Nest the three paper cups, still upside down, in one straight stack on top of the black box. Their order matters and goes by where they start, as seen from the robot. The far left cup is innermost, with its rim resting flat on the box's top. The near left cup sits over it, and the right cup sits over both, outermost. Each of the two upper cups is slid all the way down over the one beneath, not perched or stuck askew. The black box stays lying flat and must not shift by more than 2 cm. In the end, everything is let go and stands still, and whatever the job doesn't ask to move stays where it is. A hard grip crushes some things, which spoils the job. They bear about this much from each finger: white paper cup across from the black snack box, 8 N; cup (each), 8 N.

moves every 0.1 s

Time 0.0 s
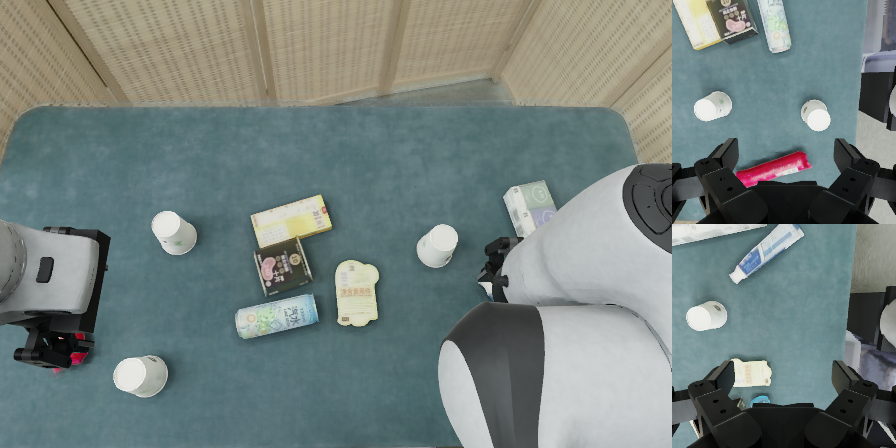C569 R550641271501600499500499400085e551556153 L428639275502600503498503400085e425557155

L499510510500500500487
L498520519500500500487
L498531528499499500487
L497542533
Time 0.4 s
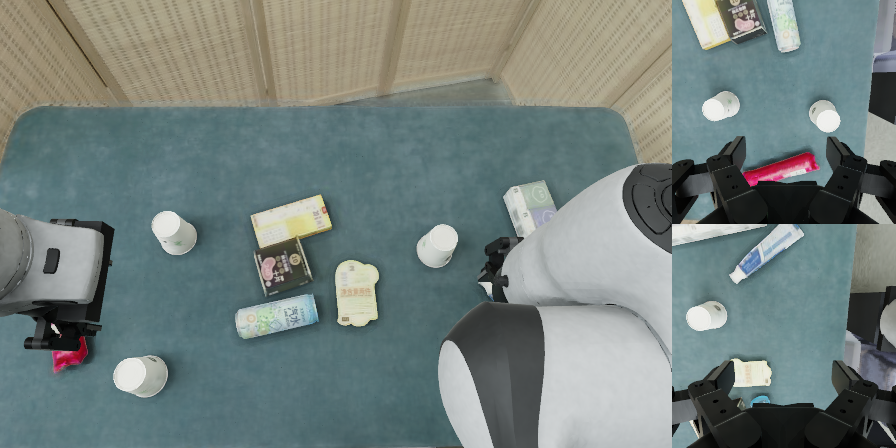C569 R550641271501600499500499400085e551556153 L428642280502600505498505400072e425555159

L496545533496499501500
L496546535496499501500
L495544536496499501500
L495539536497499501500
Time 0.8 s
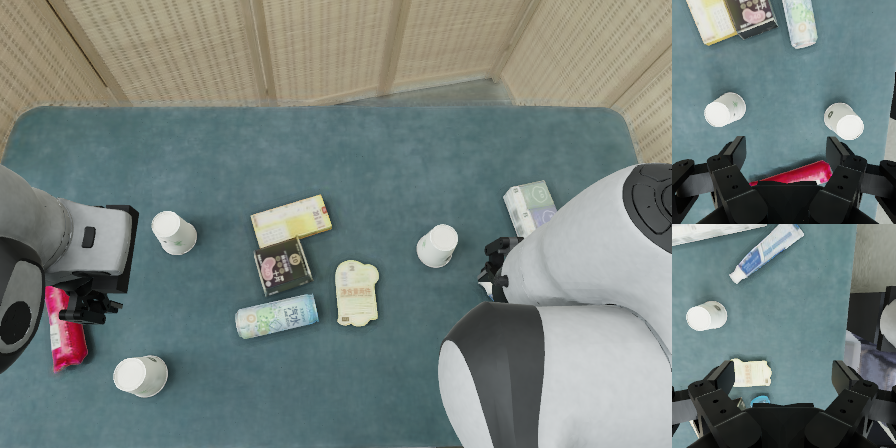C569 R550641271501600499500499400085e551556153 L428654289501600504498504400072e425551174

L494538537497499501500
L494538538497499501500
L494537537497499501500
L493539538497499501500
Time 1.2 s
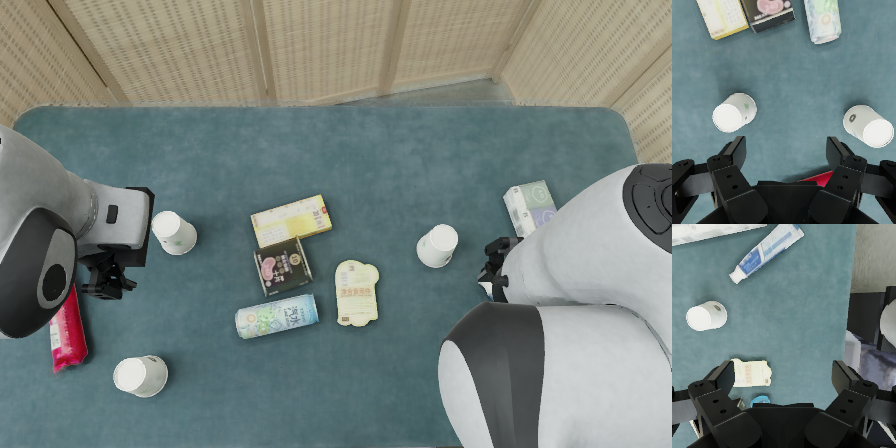C569 R550641271501600499500499400085e551556153 L428663298501600503499503400072e426549189

L493540539497499501500
L493539537
L493540538
L494540538
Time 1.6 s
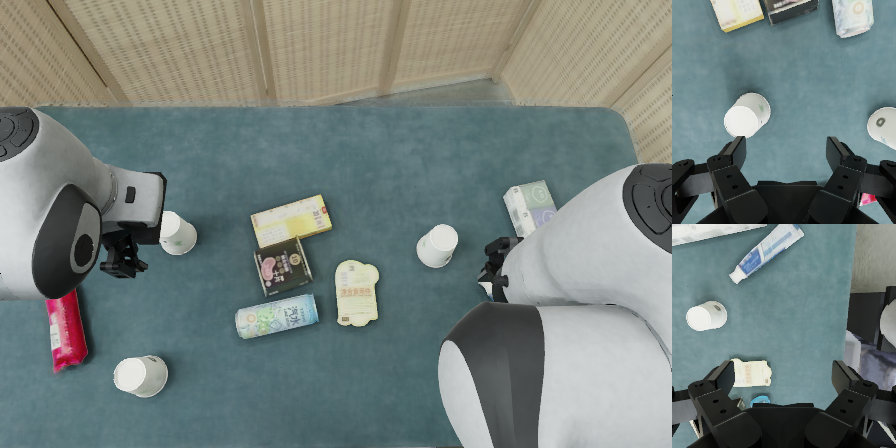C569 R550641271501600499500499400085e551556153 L427673308501600502500502400072e426550205

L494538536
L495530528
L495526524
L495522521
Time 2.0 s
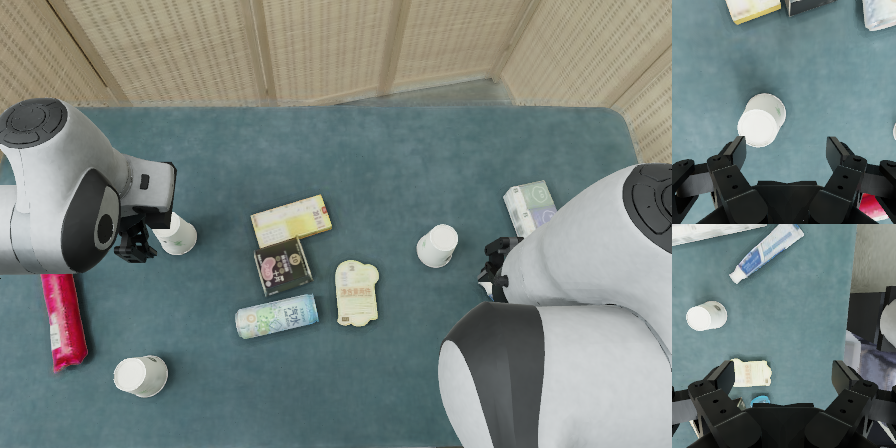C569 R550641271501600499500499400085e551556153 L426681315500600501500501400072e426552217

L495520519499499500500
L496518518
L496517516
L496516514
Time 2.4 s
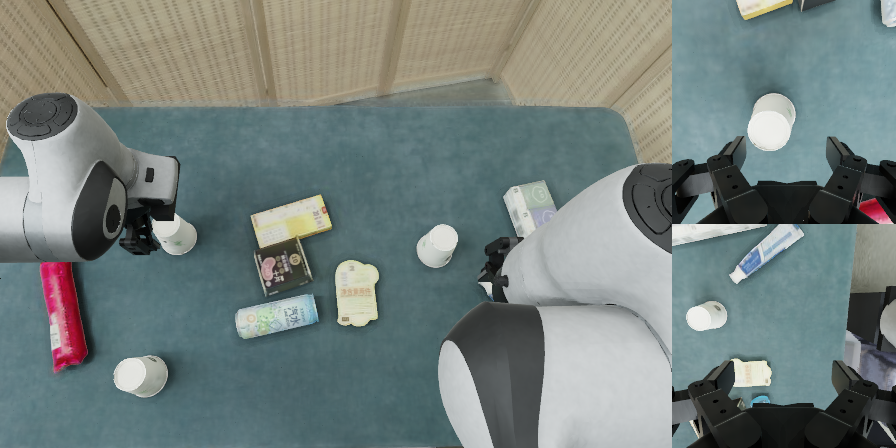C569 R550641271501600499500499400085e551556153 L426685319500600501500501400072e427554222

L497515512
L497514511
L497514511
L497513510
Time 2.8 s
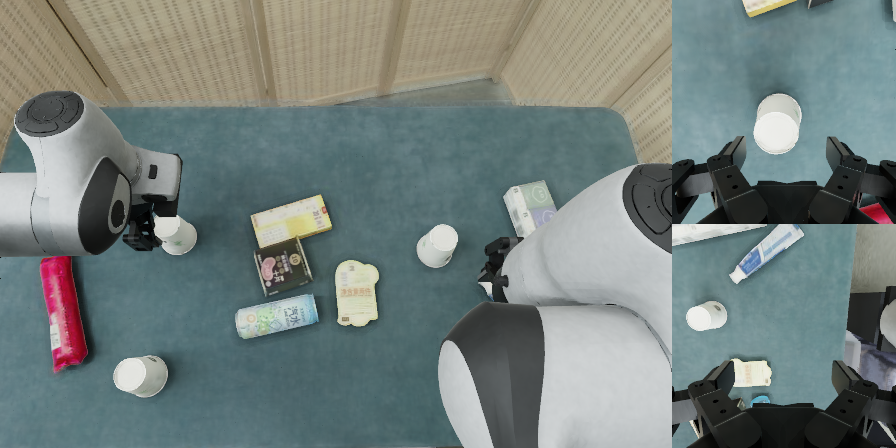C569 R550641271501600499500499400085e551556153 L426687321500600501500501400072e427556225

L497511508
L497509506
L497507505
L497506504
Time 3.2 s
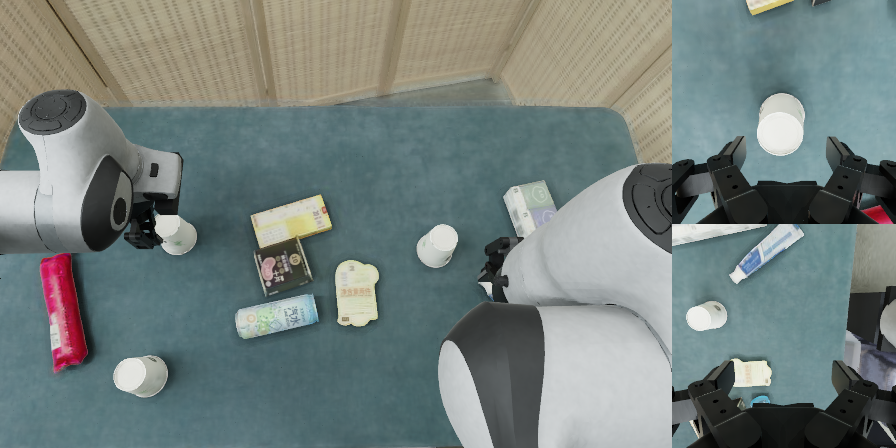C569 R550641271501600499500499400085e551556153 L425688322500600501500501400072e427556227

L498506503
L499505502
L501503502
L502501501
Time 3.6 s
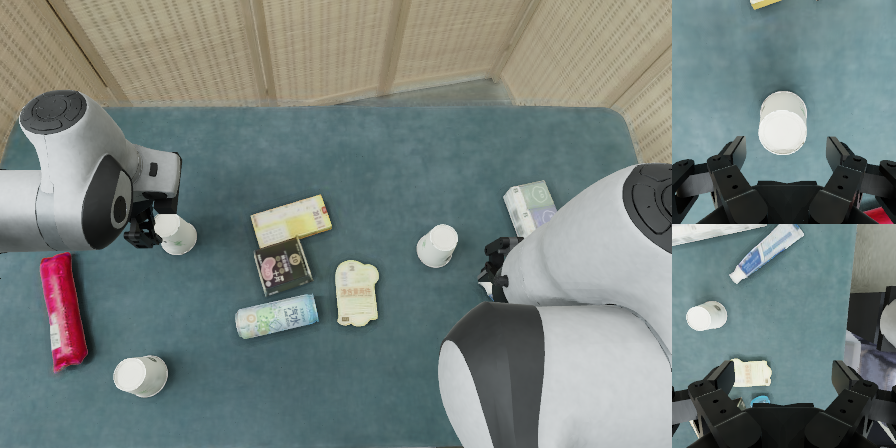C569 R550641271501600499500499400085e551556153 L424690323499600500501500400072e426557228

L502499500
L502498499
L502498499
L502498499
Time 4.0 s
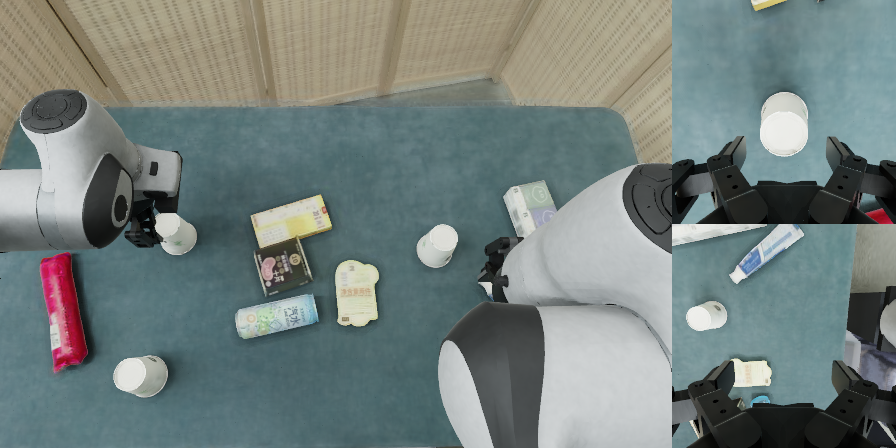C569 R550641271501600499500499400085e551556153 L425690323500600500501500400072e426557229

L501498499
L500498499
L500499498
L499499498
L499499498
L499508500
L499518502
L499529502
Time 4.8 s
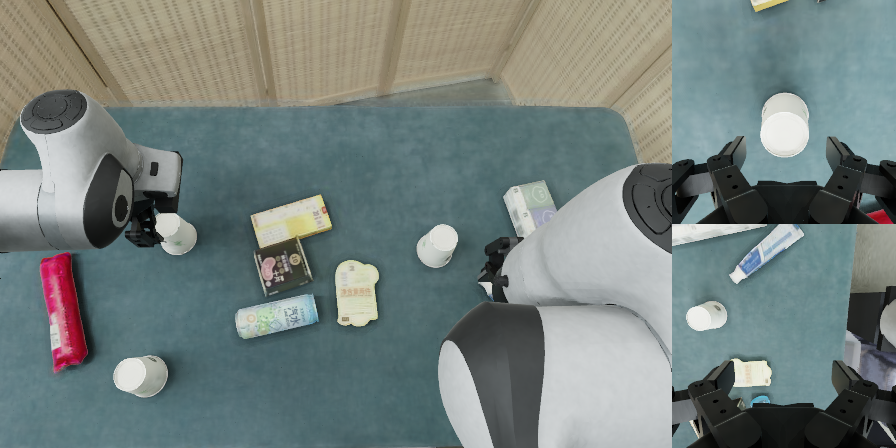C569 R550641271501600499500499400085e551556153 L425691324500600501501501400072e426558229

L500536501
L500534500
L500531500499500500488
L500526500499500500488
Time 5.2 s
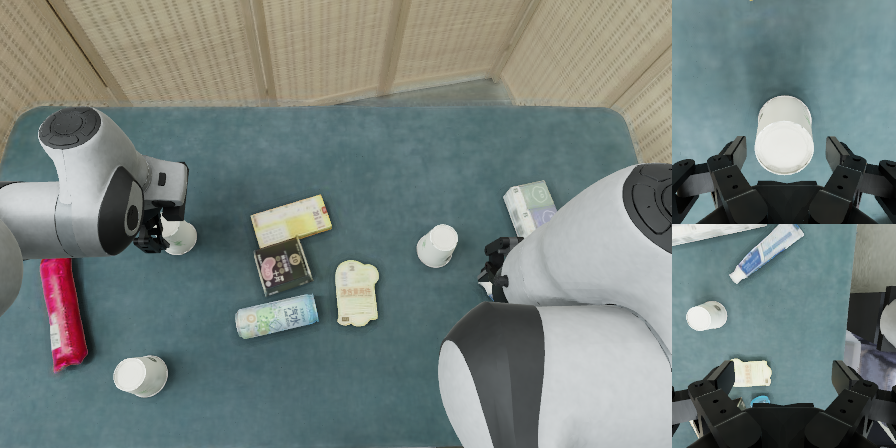C569 R550641271501600499500499400085e551556153 L425699323500600500501500400066e427561234

L500521501499500500489
L500518502
L500516503
L500515504
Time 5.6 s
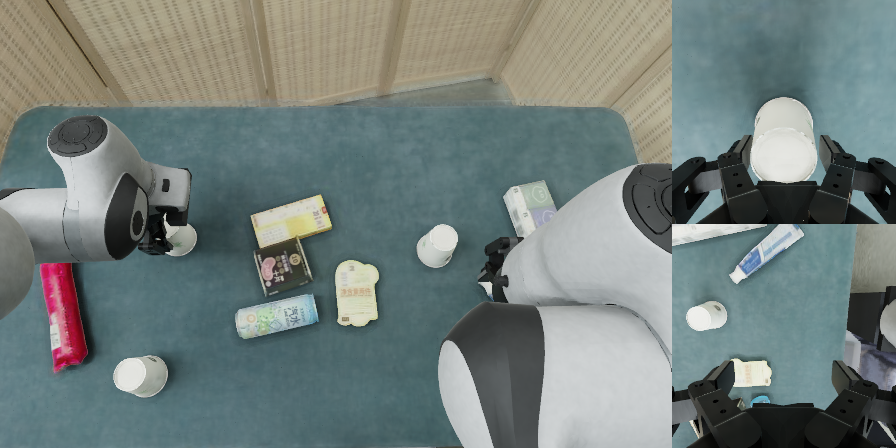C569 R550641271501600499500499400085e551556153 L425703323500600499501499400060e427562237

L501514504
L501514505
L501513505
L500513505
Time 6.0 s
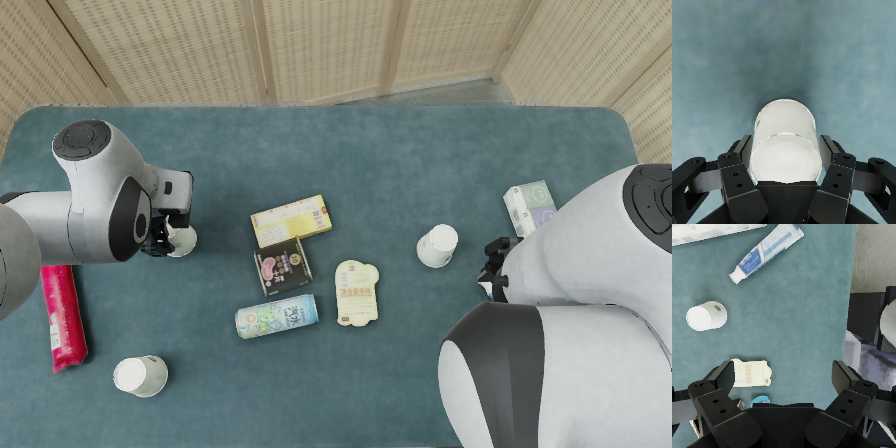C569 R550641271501600499500499400085e551556153 L425706323500600499501499400060e427563239

L500510504
L500508504
L500507504
L500506504
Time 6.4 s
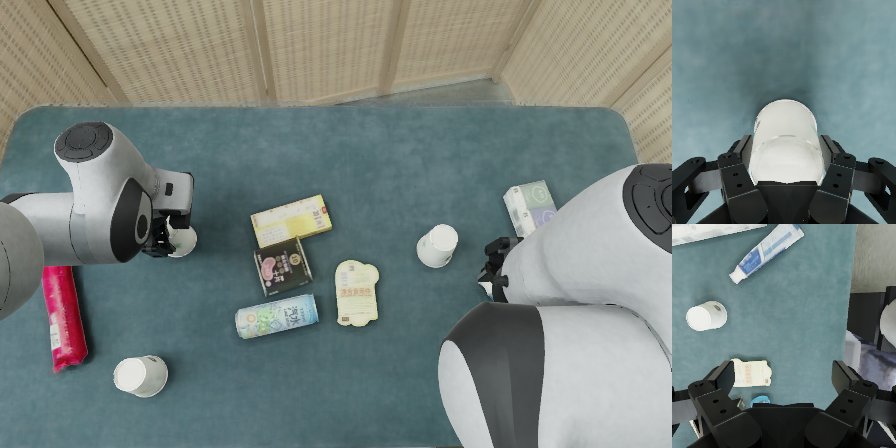C569 R550641271501600499500499400085e551556153 L425707323500600499501499400060e427564239

L500506504
L501505504
L501504503
L501504502
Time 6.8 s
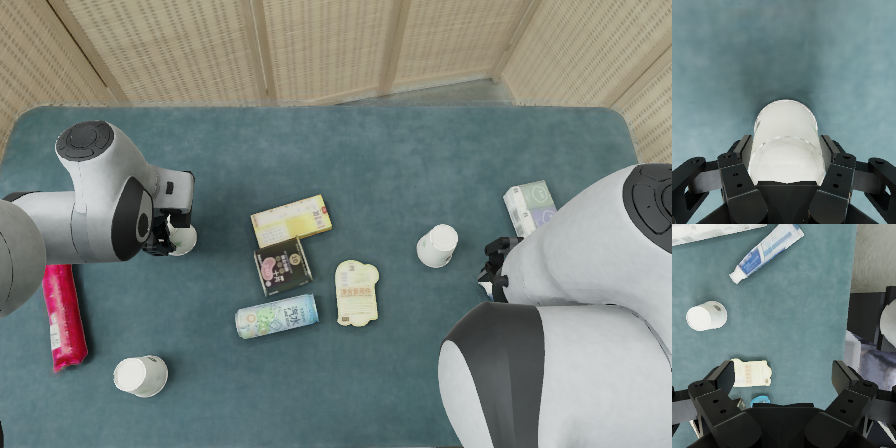C569 R550641271501600499500499400085e551556153 L425707324500600500501500400060e427564240

L500504501
L500503500
L500503500
L500503500
L500503500
L500503500
L500502500
L500502500
L500502500
L500502500
L500502500
L500502500
L503487499
L506471498
L511448496
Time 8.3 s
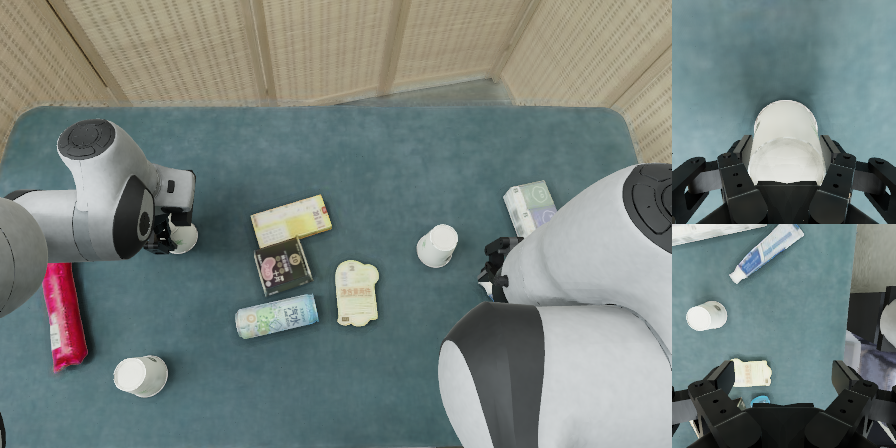C569 R550641271501600499500499400085e551556153 L425706325500600500500500400060e427564239

L514426493
L511432490
L507446488
L503467485
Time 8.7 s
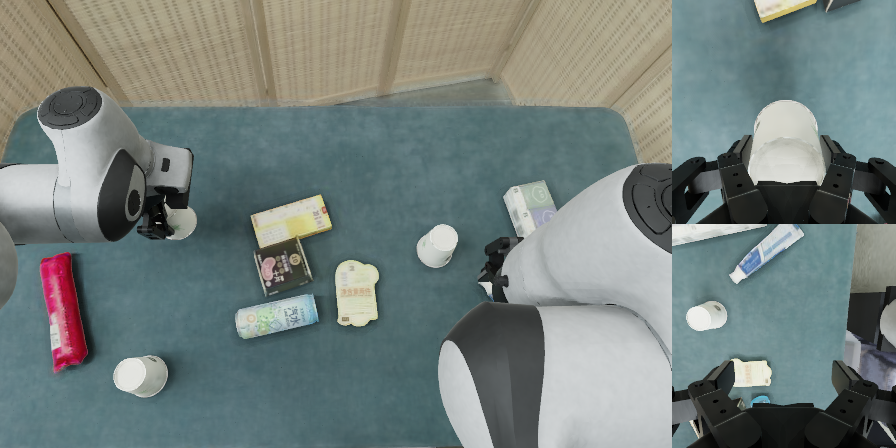C569 R550641271501600499500499400085e551556153 L428691327501600501498501400060e427559232

L501484484
L501492483498498501500
L501493483498498501500
L501492486
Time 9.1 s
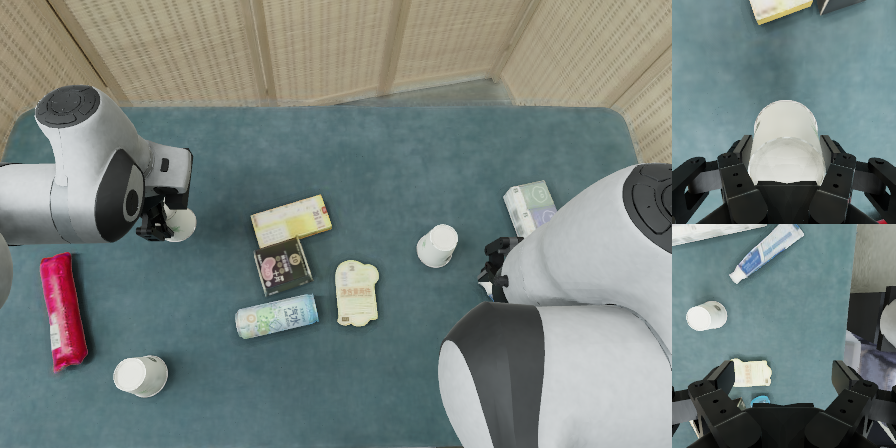C569 R550641271501600499500499400085e551556153 L429691325501600500499500400060e427558230

L500490489
L498490493
L497493497
L497497499
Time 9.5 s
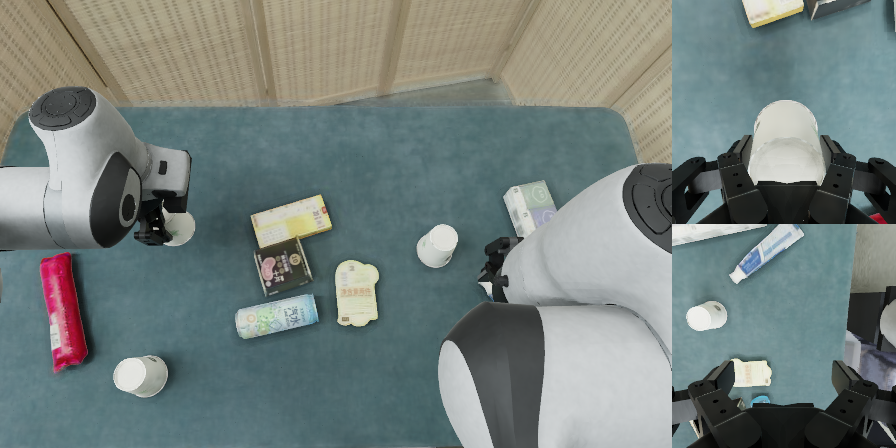C569 R550641271501600499500499400085e551556153 L429688322501600500501500400060e427557227

L498501501
L499504502
L499504502
L499504503
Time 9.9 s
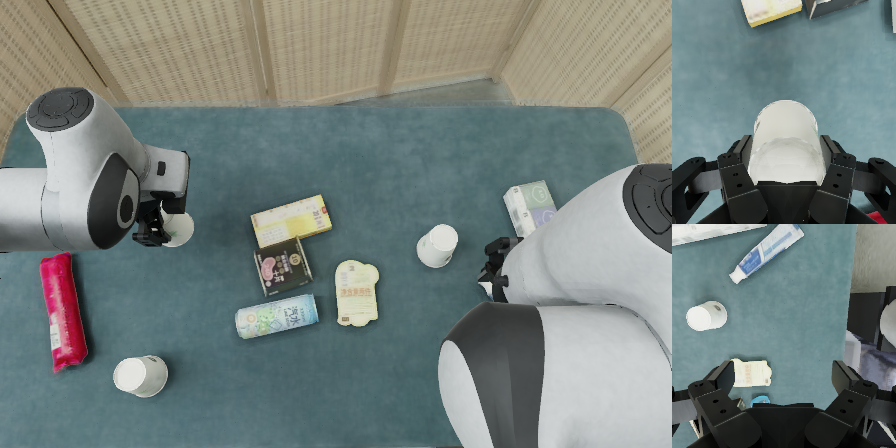C569 R550641271501600499500499400085e551556153 L429687322501600500501500400060e427556226

L499504503
L499504503
L499503503
L500503504
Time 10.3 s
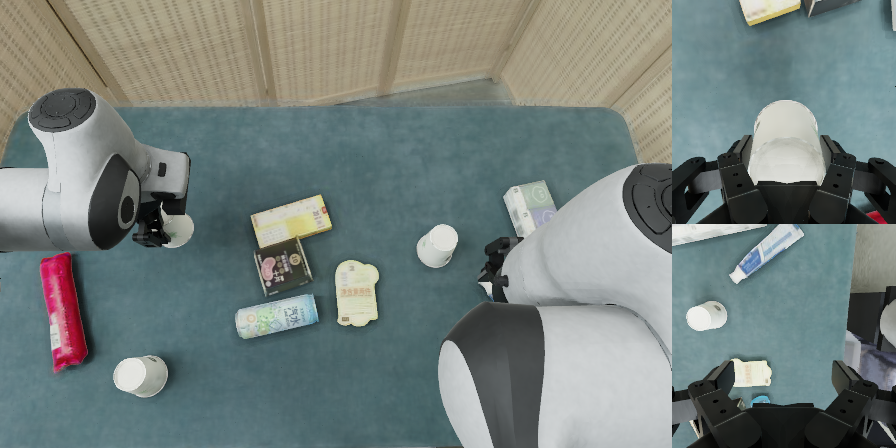C569 R550641271501600499500499400085e551556153 L429688321500600499500499400060e427556227

L500502504
L500500505
L500499505
L500499505
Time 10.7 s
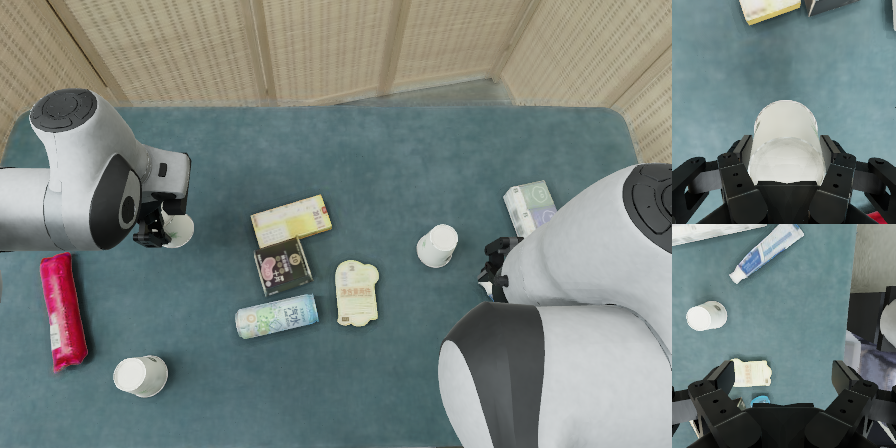C569 R550641271501600499500499400085e551556153 L429688322500600499500499400060e427557227

L500499504
L500500503
hold
L513500496
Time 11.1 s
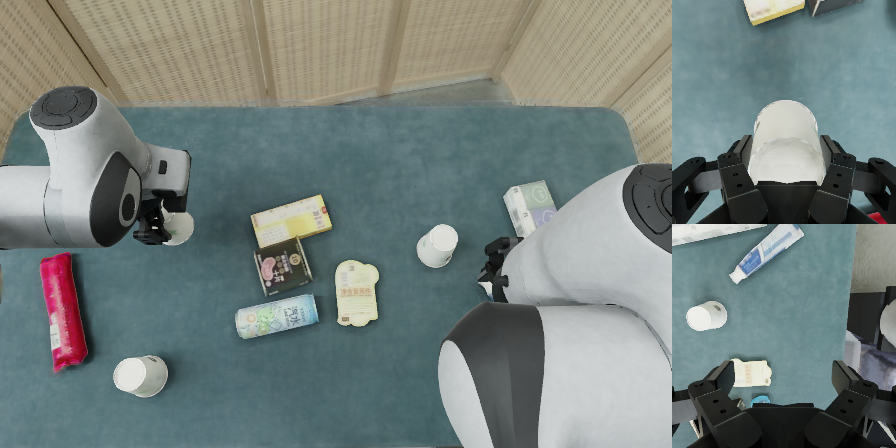C569 R550641271501600499500499400085e551556153 L429688323500600500500500400060e428557227

L526499491
L540498486
L549498482
L546497479
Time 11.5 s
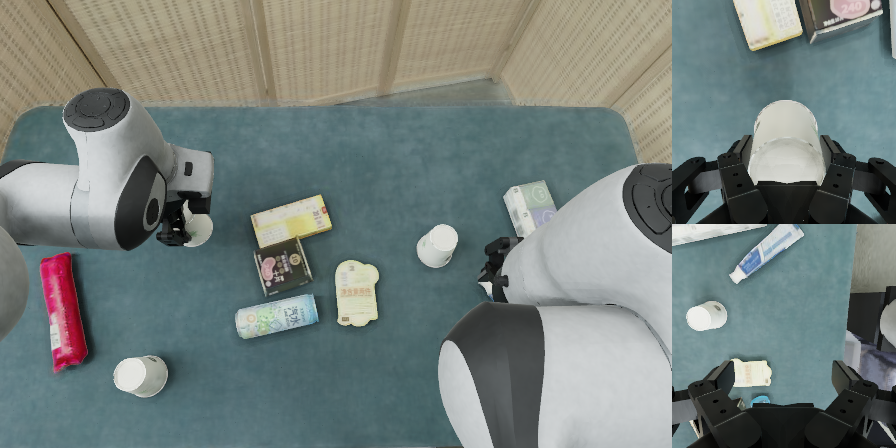C569 R550641271501600499500499400085e551556153 L439689322500600499500499400060e430557227

L544496477
L542494475
L537493475
L538491474
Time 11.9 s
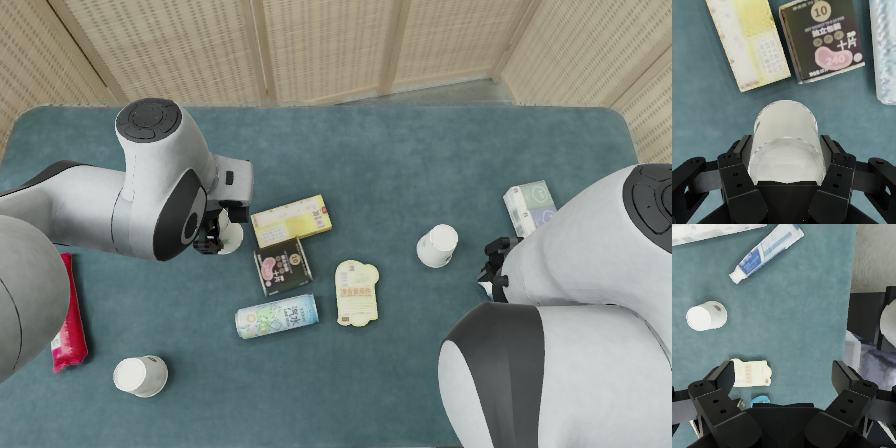C569 R550641271501600499500499400085e551556153 L453689318500600499500499400060e433557226

L540491473
L537491474
L538493474
L536495475
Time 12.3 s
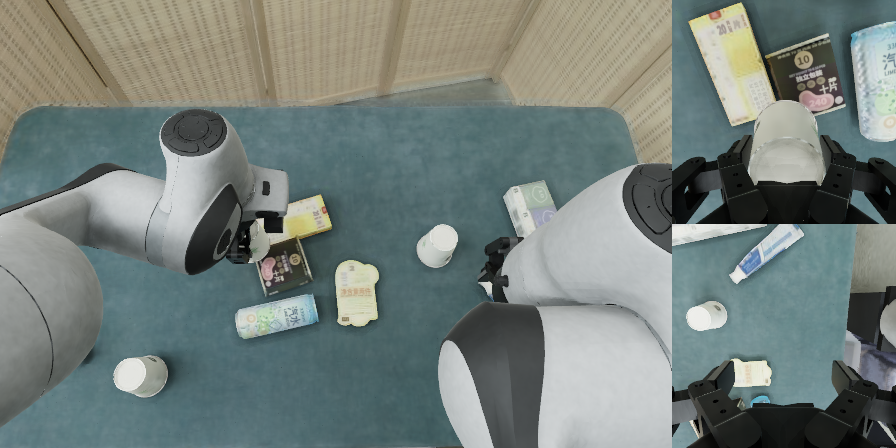C569 R550641271501600499500499400085e551556153 L466689314500600499500499400060e436556225

L533497476
L523497479
L514503482
L507508485
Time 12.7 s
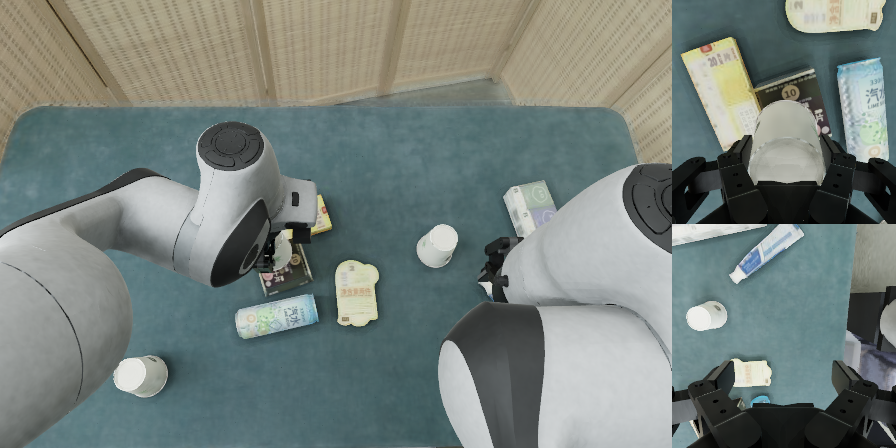C569 R550641271501600499500499400085e551556153 L475689310500600499500499400060e438556224

L504511487
L504513488
L505513490
L505512490
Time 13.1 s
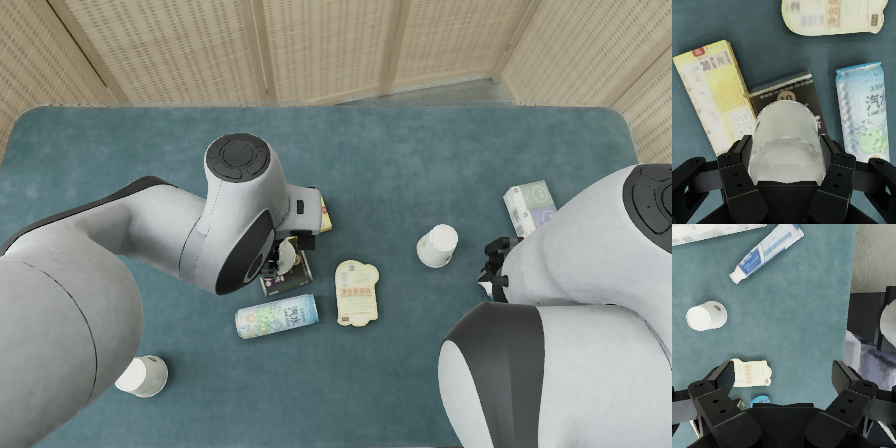C569 R550641271501600499500499400085e551556153 L476692309500600500500500400060e439557225

L504511491
L504510491
L504509491
L503506492
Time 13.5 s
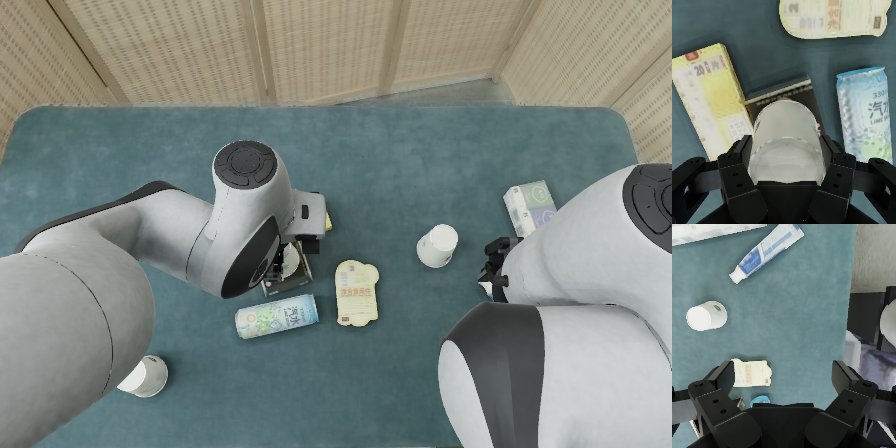C569 R550641271501600499500499400085e551556153 L477695308500600499500499400060e439558227

L502504492
L500501493
L499500493
L499500493
L499500493
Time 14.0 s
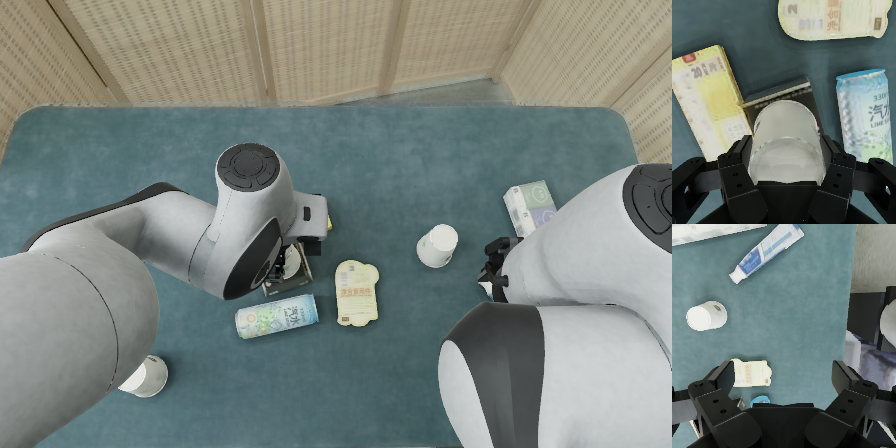C569 R550641271501600499500499400085e551556153 L478696308500600499500499400060e440558228

L499500493
L499499494
L499499494
L498498495
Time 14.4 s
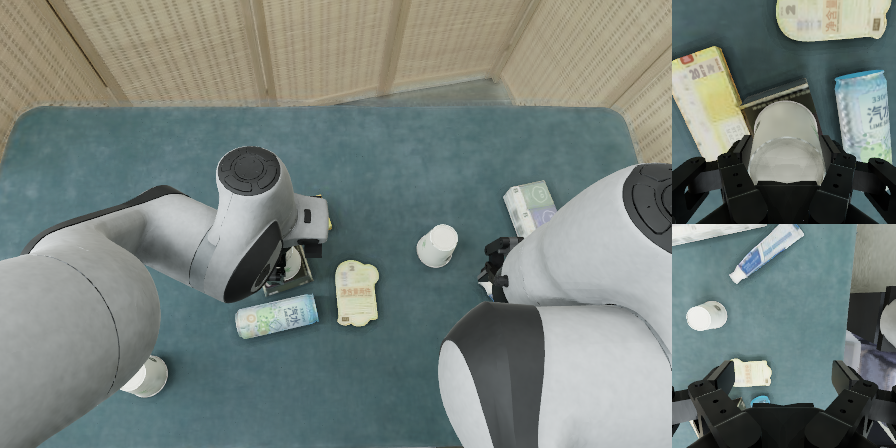C569 R550641271501600499500499400085e551556153 L478696307500600500500500400060e440558227

L498498496
L498498497
L498498499
L498499500
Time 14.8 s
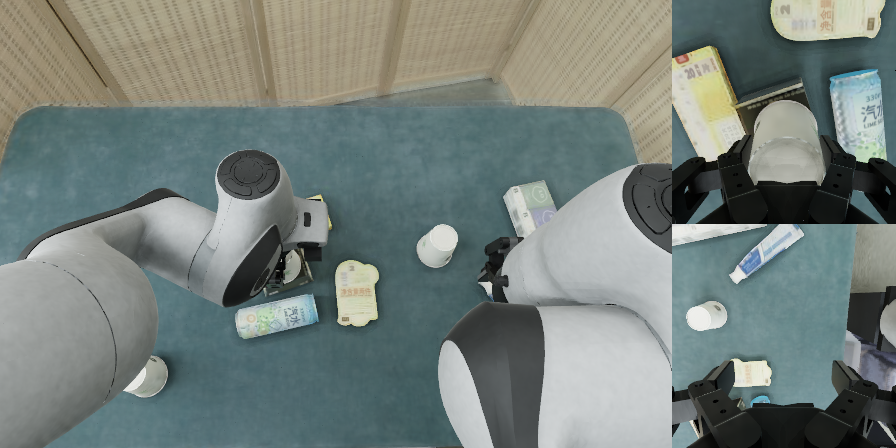C569 R550641271501600499500499400085e551556153 L478696306500600500500500400060e440558227

L498499501
L499499502
L499499502
L500499502
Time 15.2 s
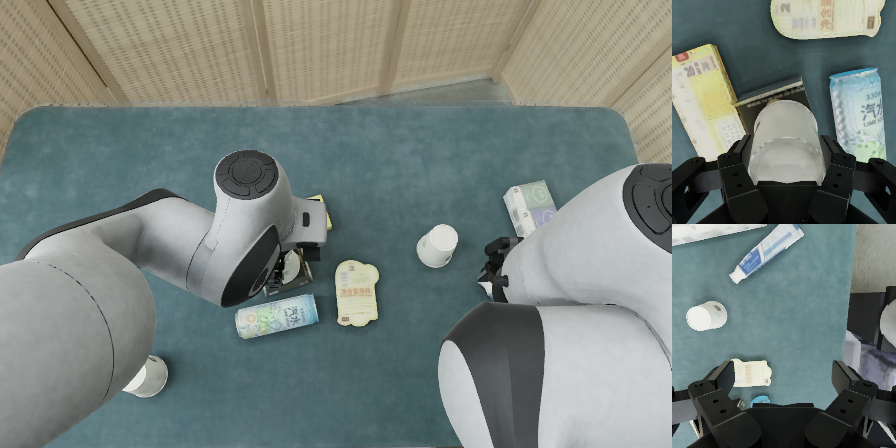C569 R550641271501600499500499400085e551556153 L478696306500600500500500400060e439557226

hold
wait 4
L501498501500500500512
L501496501500500500512
L501484501499495502511
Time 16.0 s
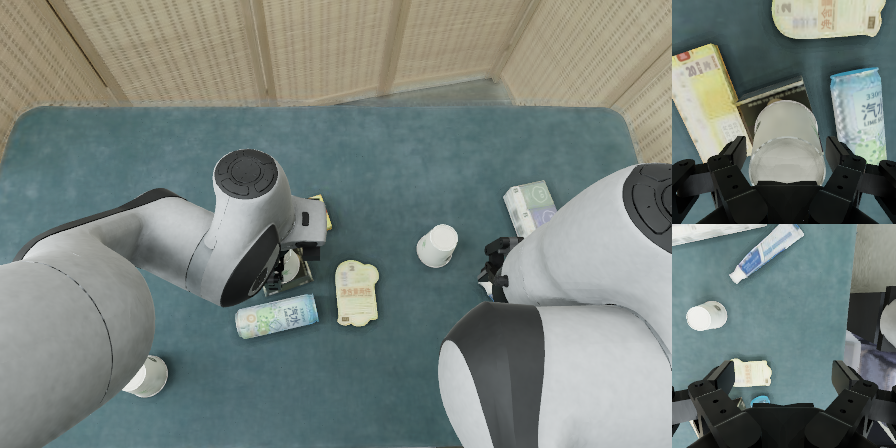C569 R550641271501600499500499400085e551556153 L478695306500600500501500400071e439557226

L500472501499490503500
L500453500498486505500
L501438501498485506500
L492437491497484506500
